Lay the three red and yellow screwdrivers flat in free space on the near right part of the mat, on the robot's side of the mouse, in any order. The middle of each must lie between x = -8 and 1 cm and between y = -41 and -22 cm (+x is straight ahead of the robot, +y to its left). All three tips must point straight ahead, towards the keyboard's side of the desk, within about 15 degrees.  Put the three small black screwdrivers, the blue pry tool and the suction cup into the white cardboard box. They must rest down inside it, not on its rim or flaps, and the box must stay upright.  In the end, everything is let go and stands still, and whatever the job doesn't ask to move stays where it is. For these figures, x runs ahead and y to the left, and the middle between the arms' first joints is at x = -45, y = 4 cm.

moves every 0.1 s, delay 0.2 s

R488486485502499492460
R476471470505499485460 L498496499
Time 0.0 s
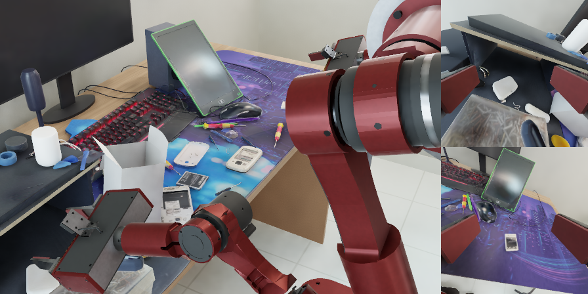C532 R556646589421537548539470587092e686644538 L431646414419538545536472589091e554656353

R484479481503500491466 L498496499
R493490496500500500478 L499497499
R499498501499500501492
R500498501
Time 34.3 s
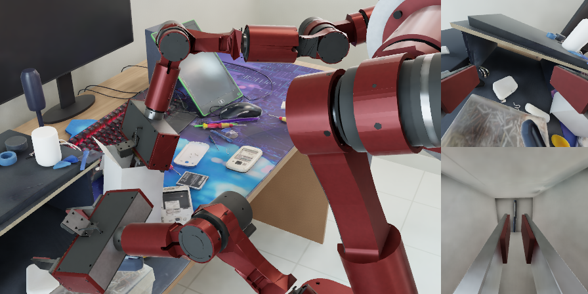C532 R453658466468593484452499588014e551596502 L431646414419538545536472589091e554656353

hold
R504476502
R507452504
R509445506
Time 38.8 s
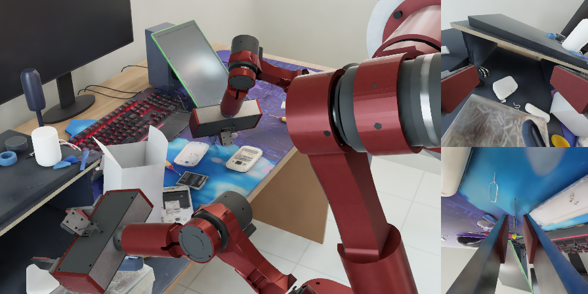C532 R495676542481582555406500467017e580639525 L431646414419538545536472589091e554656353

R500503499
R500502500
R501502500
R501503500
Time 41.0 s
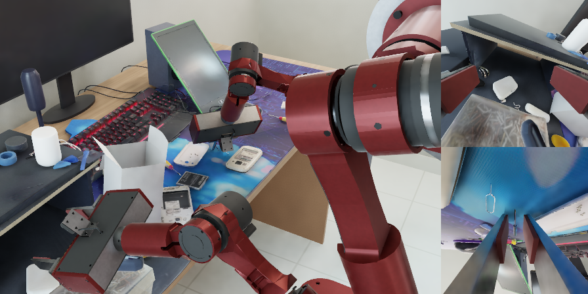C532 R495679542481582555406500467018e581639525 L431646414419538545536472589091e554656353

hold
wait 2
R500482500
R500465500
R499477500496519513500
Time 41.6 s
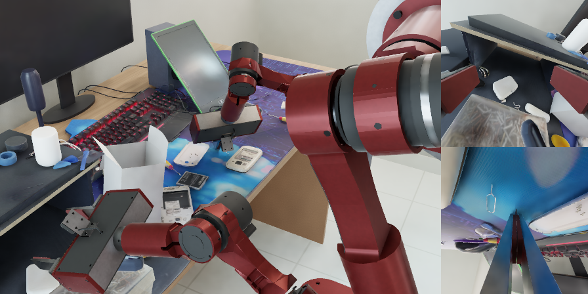C532 R496678542481582554406500467000e581639524 L431646414419538545536472589091e554656353

R499494500492538526500
R501501499490542528500
R501500499490543528500
R500500499495523515500
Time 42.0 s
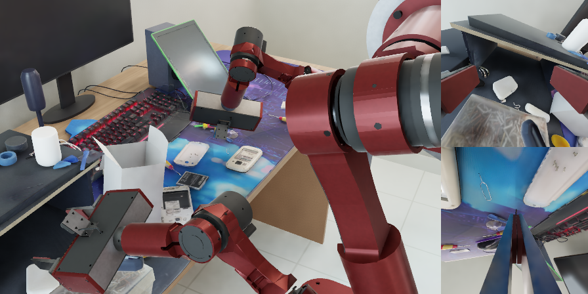C532 R495671542481581555404474505000e580638521 L431646414419538545536472589091e554656353

R500500499499503502500
hold
hold
hold
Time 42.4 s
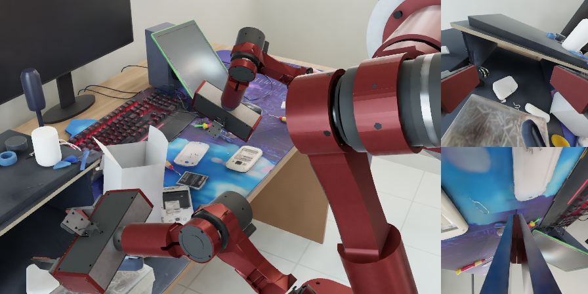C532 R495671542481581555416458534000e581638515 L431646414419538545536472589091e554656353

R494497496498501502500e497497498
R480487485493504507500e487489495
R463473469485508513500e476478490
R450459453478510517500e468467485
R444446438474510518500e465459481
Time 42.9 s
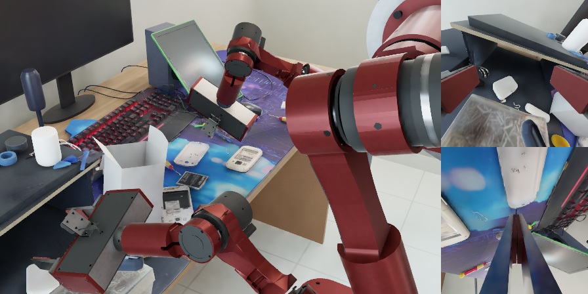C532 R490667537478584549421455541000e577634513 L431646414419538545536472589091e554656353

R443433423470510518500e465452477
R450426415467510516500e470451476
R460423410467508513500e476451475
R471425410469505510500e482455475
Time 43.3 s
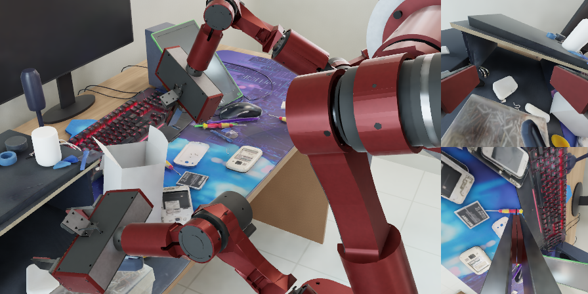C532 R467643509460590517442461572000e563617505 L431646414419538545536472589091e554656353

R483433419474503507500e489462477
R493448437480501504500e493471482
R498469462488500502500e497483489
R500488485496500500500e498492496
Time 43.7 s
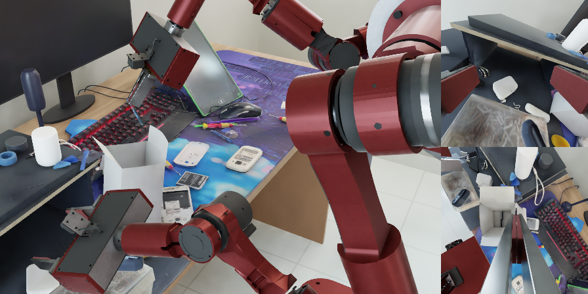C532 R456614474449584482452489587000e556600496 L431646414419538545536472589091e554656353

R500498497
hold
hold
hold
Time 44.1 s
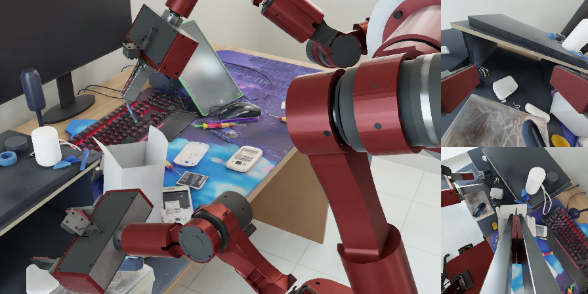C532 R455609467448582477452495588000e555596494 L431646414419538545536472589091e554656353

R498505500e500500501
R494519499501500498500e499500503
R491536496502500494500e497498505
R490551496503500492500e496497508
R491561497503500492500e496499509
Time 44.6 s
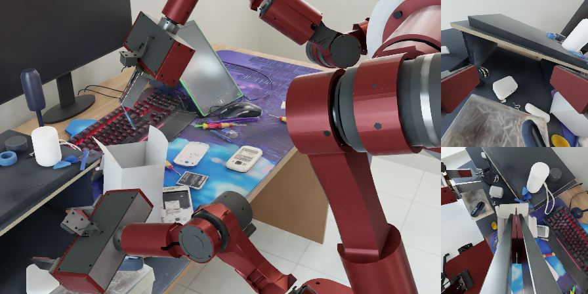C532 R454615466450584477452496588000e555596494 L431646414419538545536472589091e554656353

R496567499503500491500e496499510
R501565500503500491500e496498509
R505559502503500492500e496499509
R507546502502500494500e498500507
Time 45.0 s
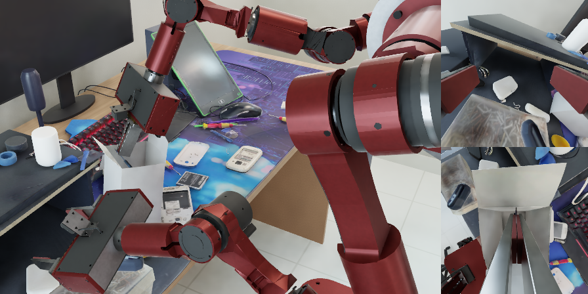C532 R451641465462590481452498588000e553595498 L431646414419538545536472589091e554656353

R505528502501500497500e499501504
R502510501e500501501
hold
hold
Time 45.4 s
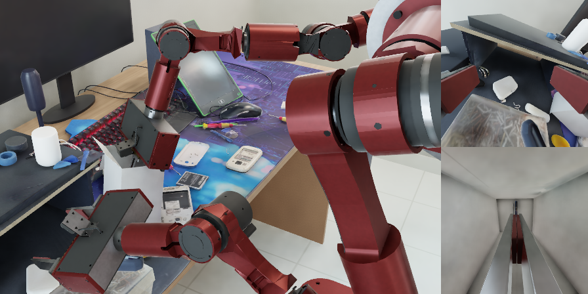C532 R454657466468593483451499587000e552595500 L431646414419538545536472589091e554656353

hold
hold
R500500499500500500514
R500500500500500500513
hold
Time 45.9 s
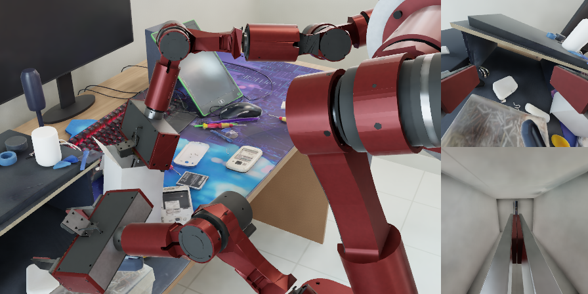C532 R454658466468593483452499587005e552595500 L431646414419538545536472589091e554656353

hold
hold
hold
R502477501
